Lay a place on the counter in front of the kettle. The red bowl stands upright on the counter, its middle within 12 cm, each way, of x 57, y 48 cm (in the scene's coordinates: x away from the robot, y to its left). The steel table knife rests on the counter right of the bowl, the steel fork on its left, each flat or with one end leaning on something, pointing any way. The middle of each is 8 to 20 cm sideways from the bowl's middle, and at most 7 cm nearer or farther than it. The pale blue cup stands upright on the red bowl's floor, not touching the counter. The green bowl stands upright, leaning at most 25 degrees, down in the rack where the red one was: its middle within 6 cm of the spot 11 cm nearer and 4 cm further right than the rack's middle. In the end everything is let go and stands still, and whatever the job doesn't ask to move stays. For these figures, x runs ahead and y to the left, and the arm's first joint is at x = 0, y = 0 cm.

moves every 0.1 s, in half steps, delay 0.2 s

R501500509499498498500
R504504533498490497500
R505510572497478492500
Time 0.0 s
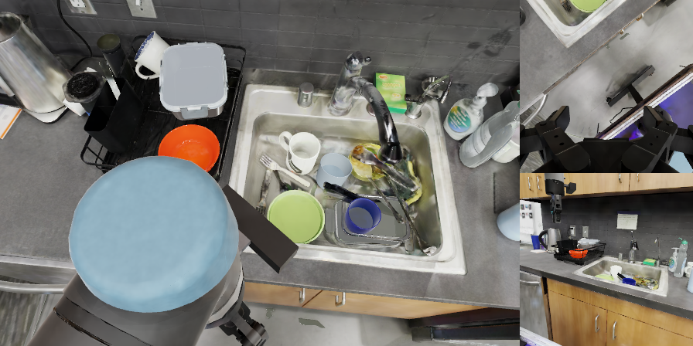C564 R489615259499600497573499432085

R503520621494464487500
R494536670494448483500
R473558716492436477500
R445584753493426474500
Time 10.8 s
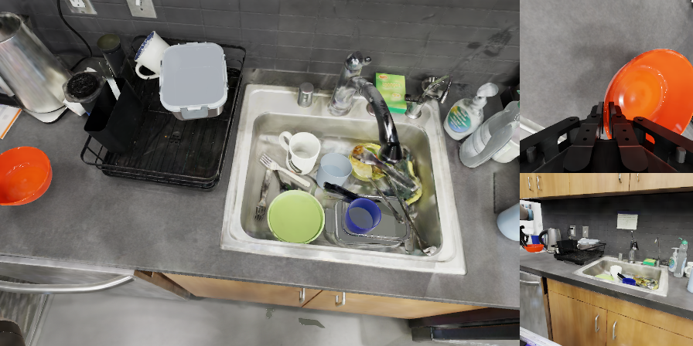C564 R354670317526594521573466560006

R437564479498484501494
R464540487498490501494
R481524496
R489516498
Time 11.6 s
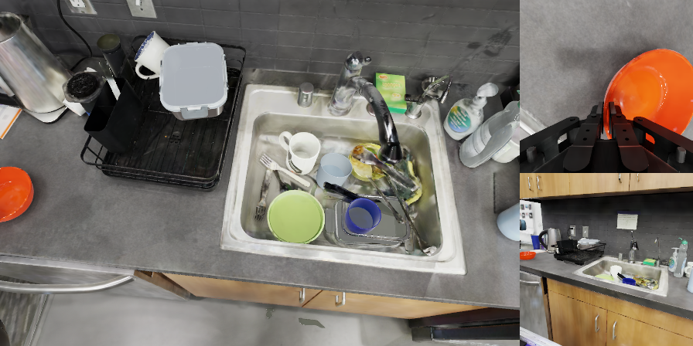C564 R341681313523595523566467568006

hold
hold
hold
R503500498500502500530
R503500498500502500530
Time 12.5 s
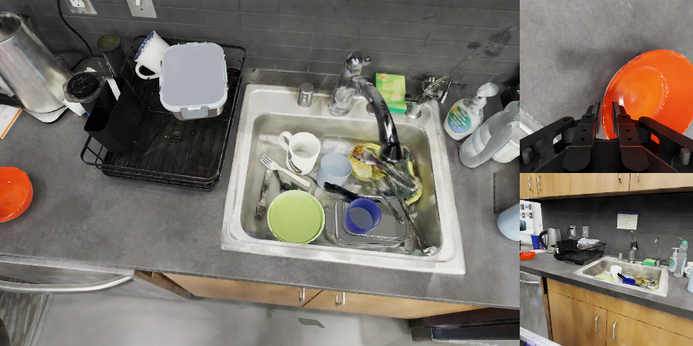C564 R341682313523595523566468568029

R499420491504502507500
R507392496509504514500
R531372509516506525500
R552362519521508534500
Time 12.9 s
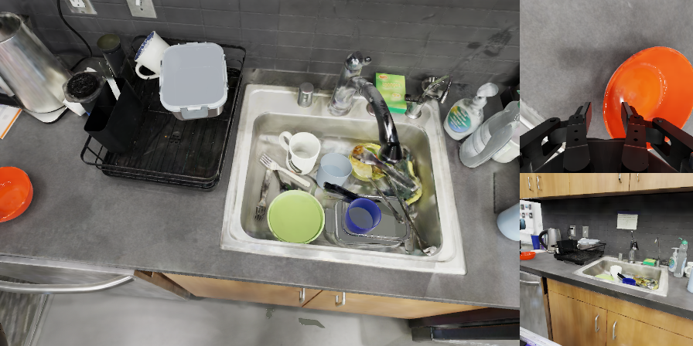C564 R341677312522595523566468568036

R570358529526508541500
R581356534529510543500
R586356535531510545500
R587356537531510545500
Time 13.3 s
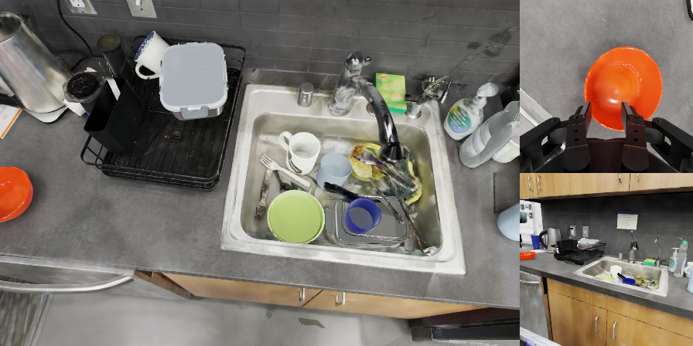C564 R348660315508595532574473562036

R569388527522508535500
R548420519516506525500
R529450512510504515500
R516470506505502508500
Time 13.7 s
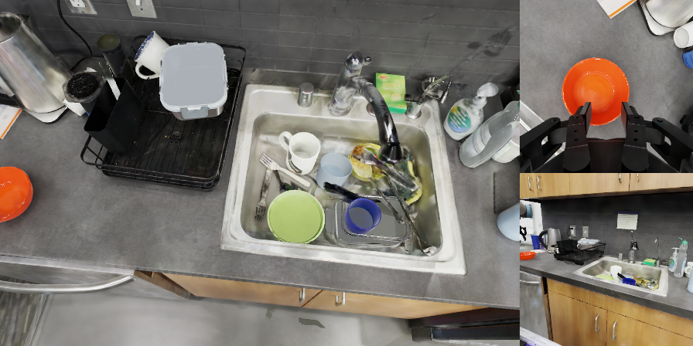C564 R356648318496591540579479557036

R509480504
R507486503
R506488501
R503492501
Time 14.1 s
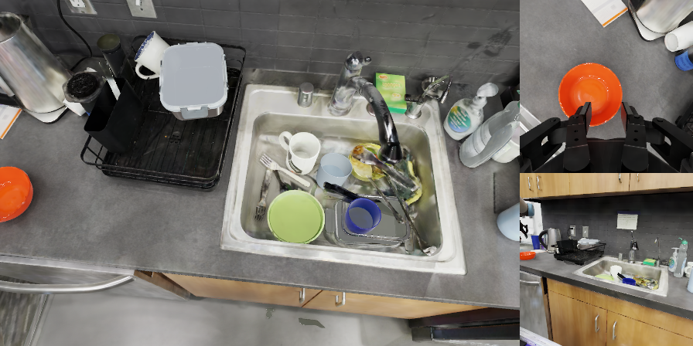C564 R358645319493590542580480556036

R500496500
hold
hold
hold
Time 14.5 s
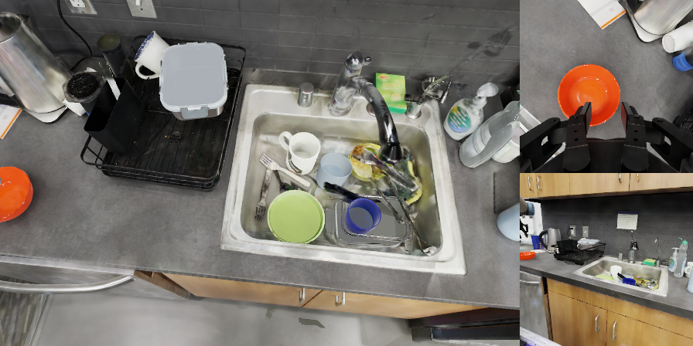C564 R358644319493590542581480556036

R508504521501500502500
R535506575503504512500
R578508654506508525500
R637508735513512539500
R623506706511510536500
R674500745518510540500
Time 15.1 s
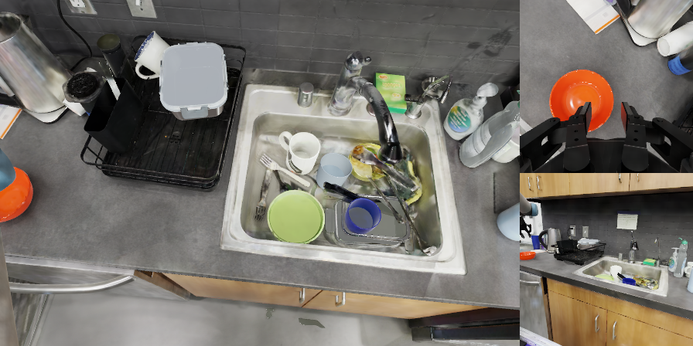C564 R364644330488589544583485554036

R637500683515508531500
R685494710523508533500
R646496656518506524500
R686490674524506527500
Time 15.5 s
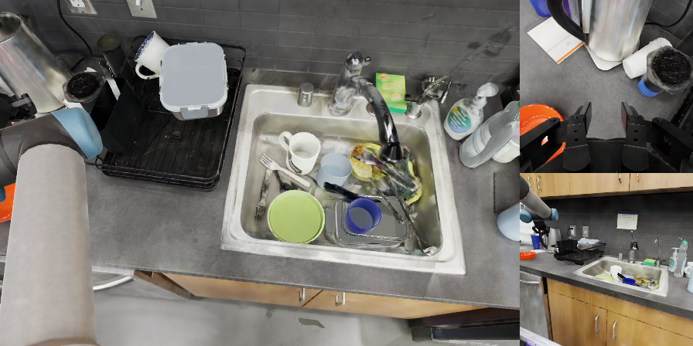C564 R382643356476583551587494550036

R700486667525506524500
R662490629522504519500
R638492602519504514500
R588498565513502509500
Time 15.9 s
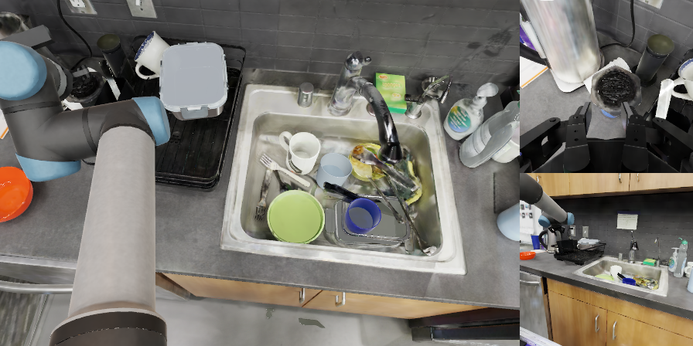C564 R404641376469574559588499547036

R553502540508502505500
R528504522
R515506512
R507506507
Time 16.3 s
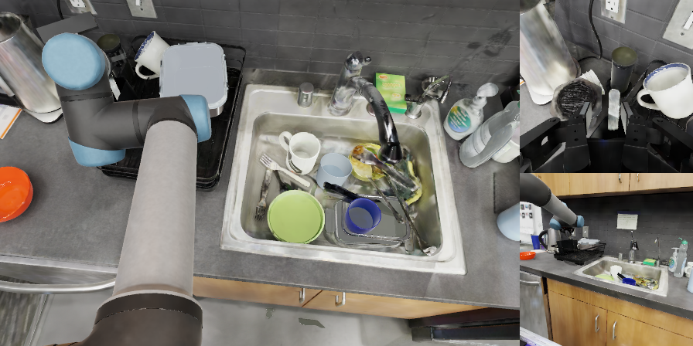C564 R414640384467570563589500546036

R503508505
R502508503
R499506503
hold
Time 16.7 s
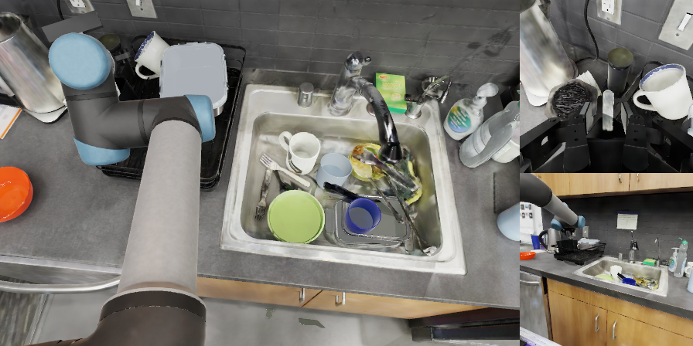C564 R415640384467570564589500546036

hold
hold
hold
hold
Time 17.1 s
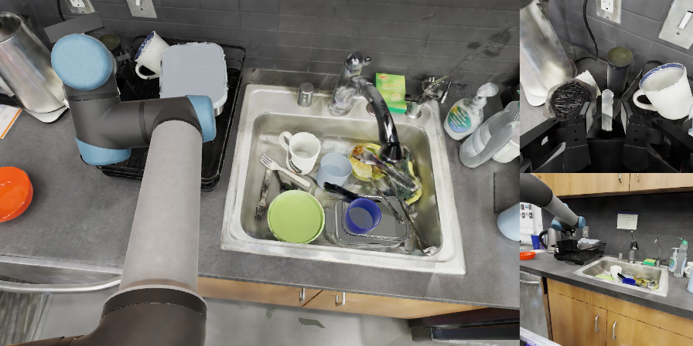C564 R415641385467570564589500546036

R497502502
R497506507
R495510510
R493512511
R493512511500502500500
R493512511
R495510510
R495510510
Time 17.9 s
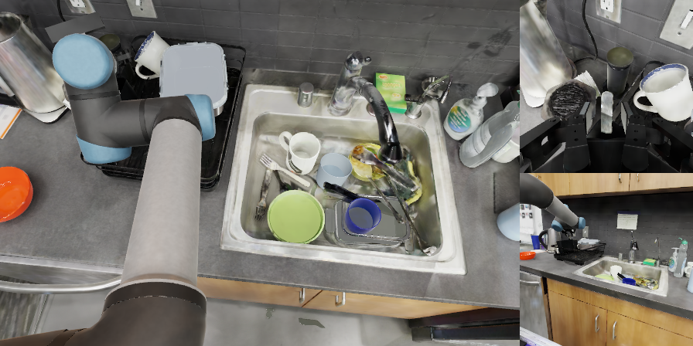C564 R414642386467570564589500546036

R495510508
R495508508
R495508508
R495506508
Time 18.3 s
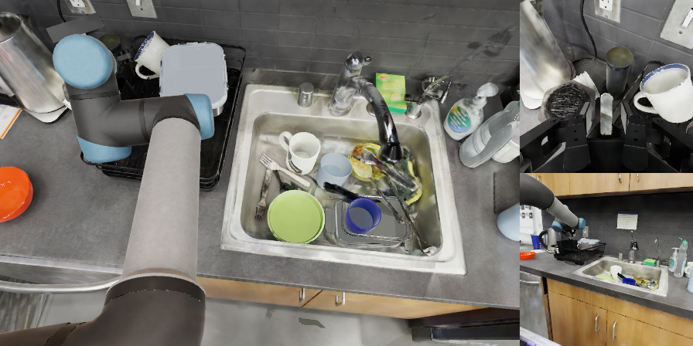C564 R414644387468570564589500545036

R497506507500502500500
R496506505
R496506505
R496506505
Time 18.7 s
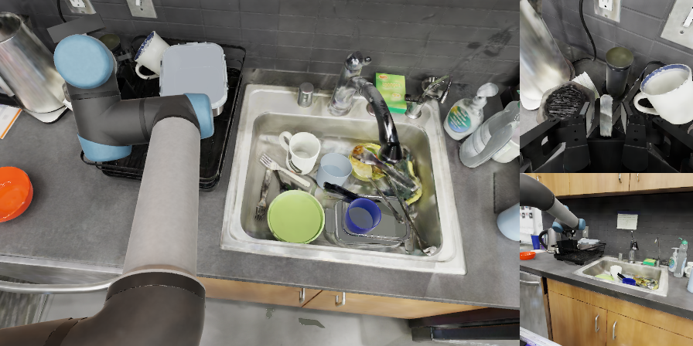C564 R414644388468570564589500545036

R496506505
R496506505
R496506505
R496506505
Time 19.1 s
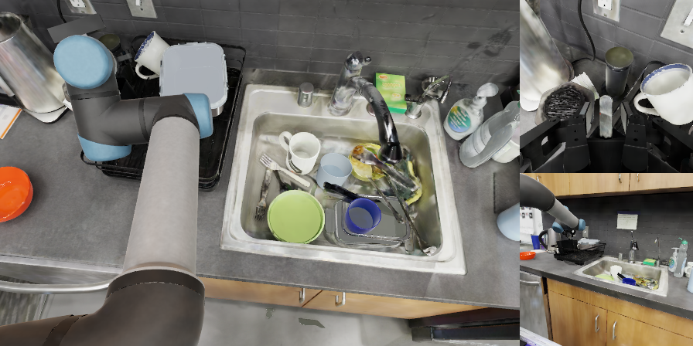C564 R413645389468570564590500545036

R496504505
R498504504
R498502504
hold
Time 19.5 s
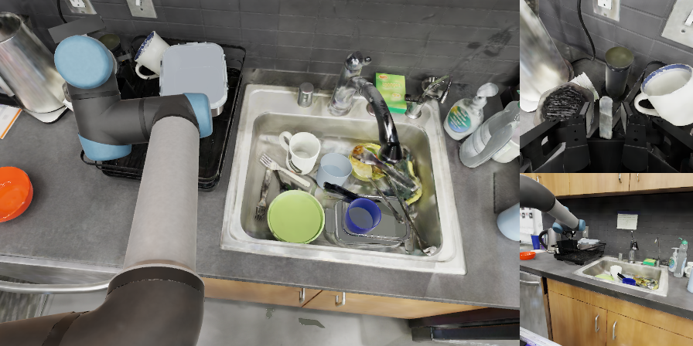C564 R413646390468570564590500544036

hold
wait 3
R499500498500502500464
R499500498500502500464
R501500497500502500464
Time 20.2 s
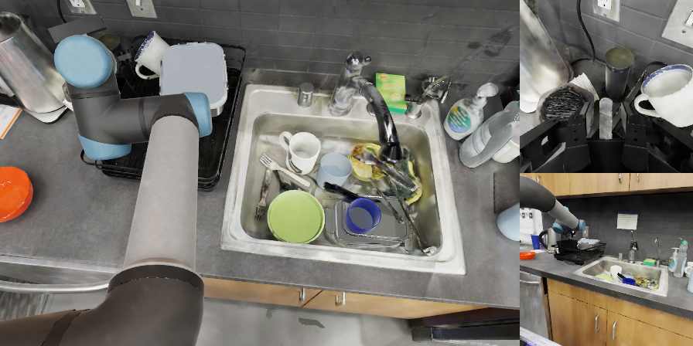C564 R413646390468570564590500544036

hold
R501500497500500500475
R501500497500500500485
R495478508500500500485
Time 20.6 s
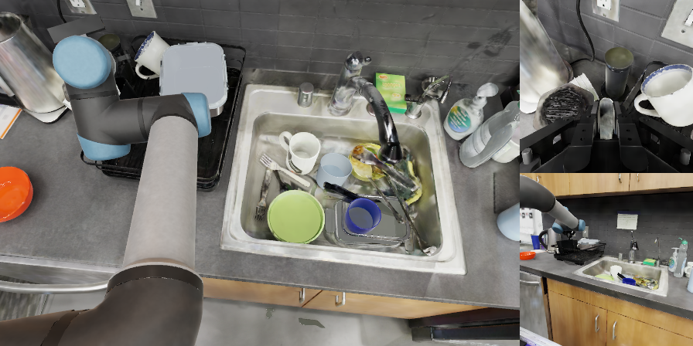C564 R413646390469570565590500544015

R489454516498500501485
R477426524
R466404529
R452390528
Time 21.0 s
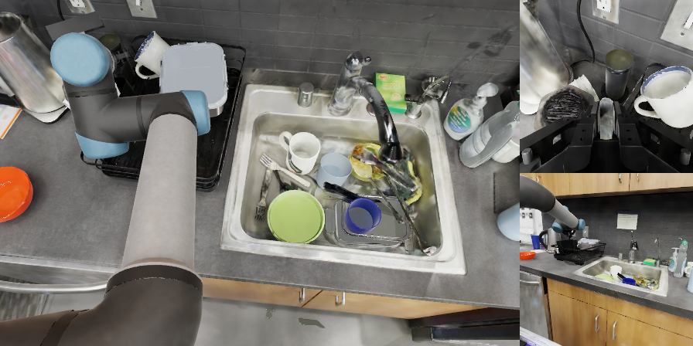C564 R412643391469570564590500544015

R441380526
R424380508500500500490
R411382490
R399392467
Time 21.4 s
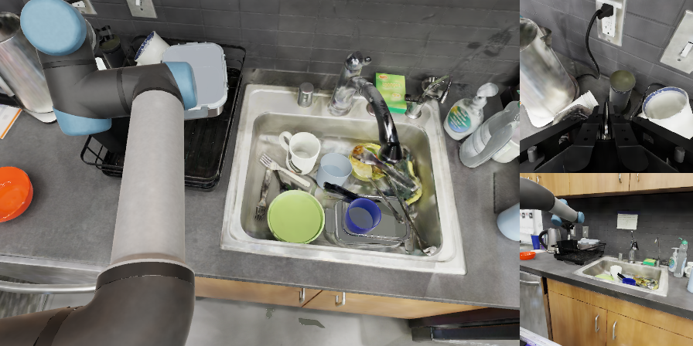C564 R405627394469570564590500543001

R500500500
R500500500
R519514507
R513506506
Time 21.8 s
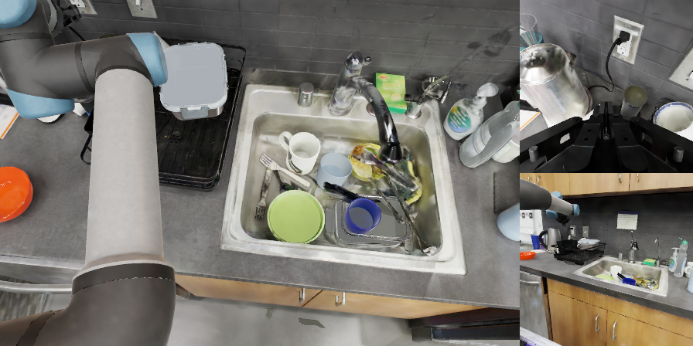C564 R399622393469570564590500543001

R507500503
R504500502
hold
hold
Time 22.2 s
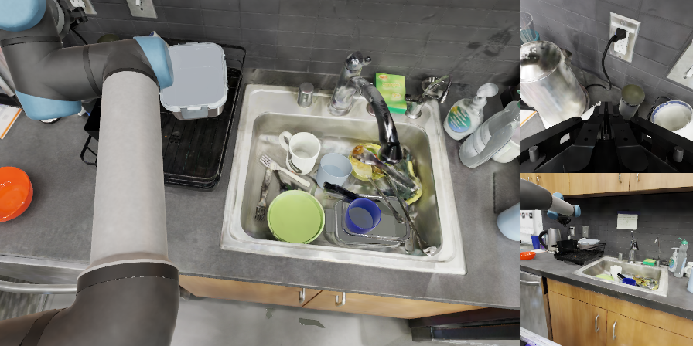C564 R400622393469570564590500543001

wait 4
R507508496500500500535
R514518491500500500535
R520526487500500500535
R524528482500500500535
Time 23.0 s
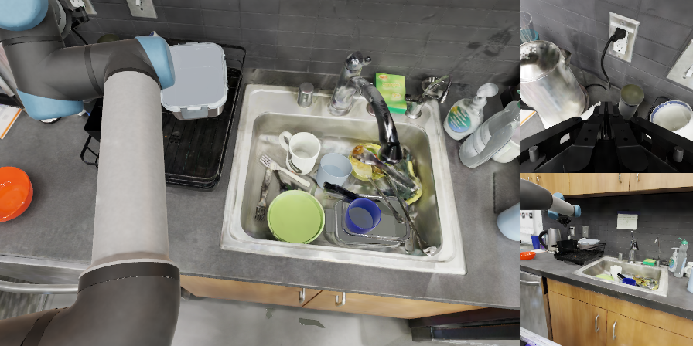C564 R401624393469570564590501544006

R528526480500500500524
R529526479502500499509
R529526479
R529524479
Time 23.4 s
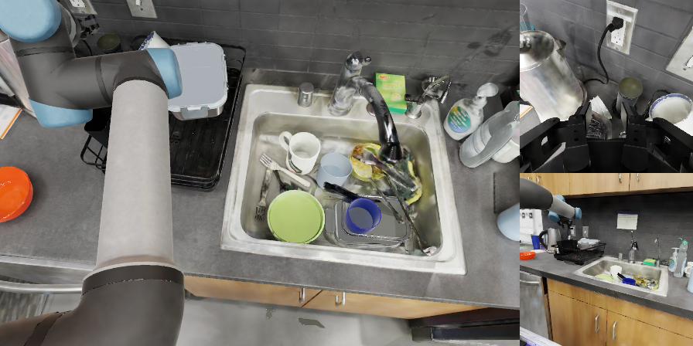C564 R404628391469571564590501544036

R528522480
R526518481
R522516482
R520514483
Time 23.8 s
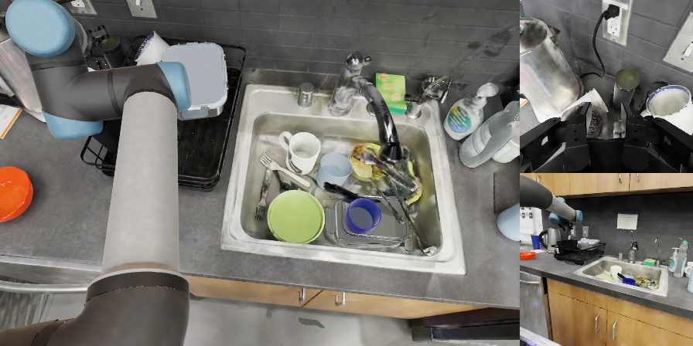C564 R407632390469571564590500544035

R518512484
R518510487
R516508488
R514506489
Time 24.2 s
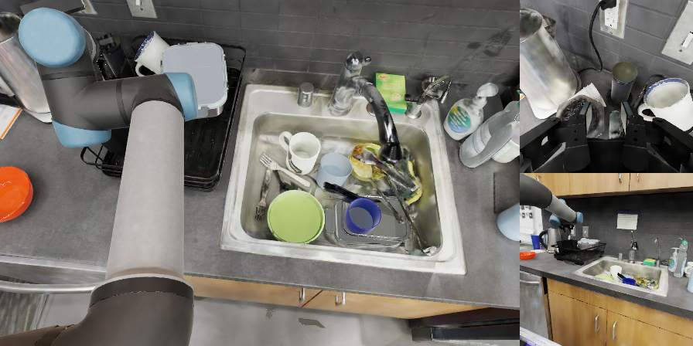C564 R410635388469571564590500544035

R512504490
R511502491
R511500491
R508500490
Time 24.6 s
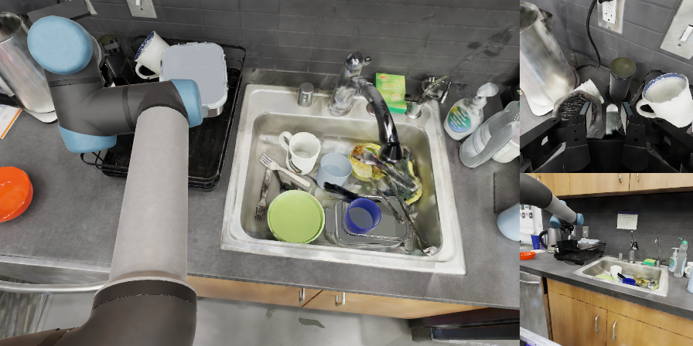C564 R411637387469571564590500544035

R508498490
R506498491
R507498493
R507496493
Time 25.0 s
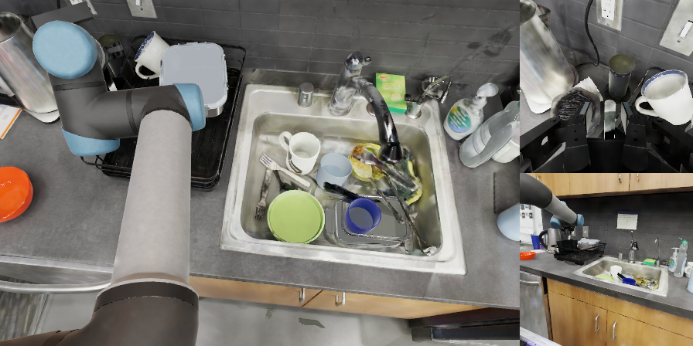C564 R412638387469571564590500544035

R507496493
R506496494
R505496492
R505496492
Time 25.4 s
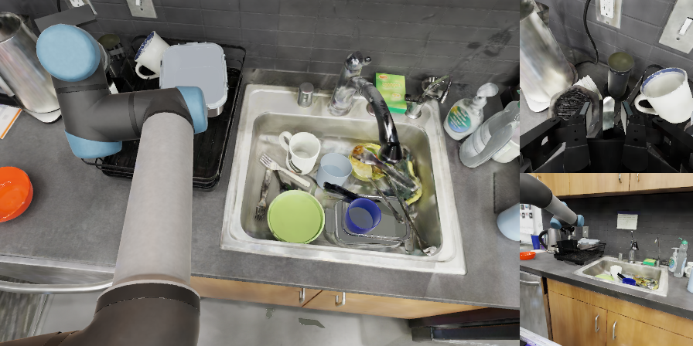C564 R413639386469571564590500544035

R505496492
R506494494
R506494494
R506494494
